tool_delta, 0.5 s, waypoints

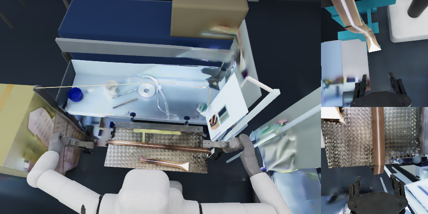R 341 1184 285, -28 96 7, 9 -4 100, 71. L -476 1324 347, 49 87 6, -9 12 -99, 54. Camera 1229, 1 89 46, 100 -1 0

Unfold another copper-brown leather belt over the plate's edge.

R509478487501504500501 L530513439509501503499
